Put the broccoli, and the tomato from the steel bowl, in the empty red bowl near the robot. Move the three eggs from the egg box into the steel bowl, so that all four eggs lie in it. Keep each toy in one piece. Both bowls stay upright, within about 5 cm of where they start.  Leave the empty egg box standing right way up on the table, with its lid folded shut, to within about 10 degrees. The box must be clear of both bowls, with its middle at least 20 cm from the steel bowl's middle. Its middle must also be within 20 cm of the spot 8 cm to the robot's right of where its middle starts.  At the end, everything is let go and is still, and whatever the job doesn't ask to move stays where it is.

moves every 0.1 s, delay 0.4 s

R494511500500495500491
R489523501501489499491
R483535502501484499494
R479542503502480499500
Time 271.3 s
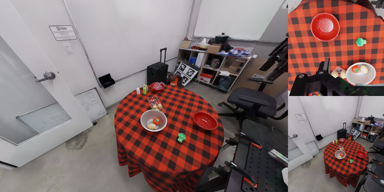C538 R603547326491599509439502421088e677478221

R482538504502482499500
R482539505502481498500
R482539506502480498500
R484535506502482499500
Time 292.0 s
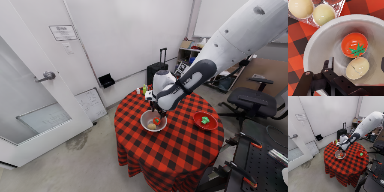C538 R516639362496600503559505419077e587498304

R501533501499504498500
R500537501499504498500
R499536503499504498500
R497530504500504499500
R497522505500503499500
R497517505
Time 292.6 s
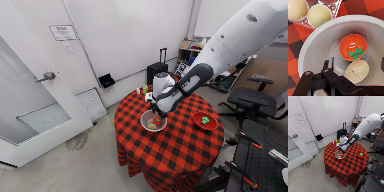C538 R517645361497600502557503418077e586501305

R497513504500502500500
R498511504500502500500
R499511503500503499500
R499511502
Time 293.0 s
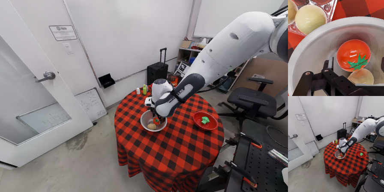C538 R517653361499600500555501416077e583508307

R500511502
R500509502
R500506502
R499503502
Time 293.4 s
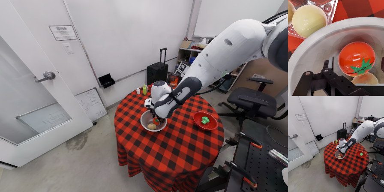C538 R517657361500600500553500415077e582511308

R499501502
R500500502
hold
hold
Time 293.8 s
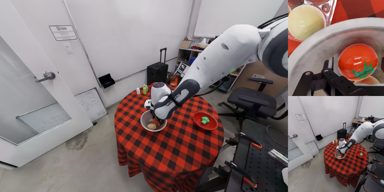C538 R517659361500600499552499415077e581513308

hold
hold
hold
hold
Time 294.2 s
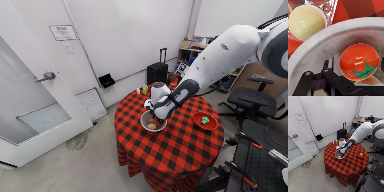C538 R517659361500600499552499414077e581513308

hold
hold
hold
hold
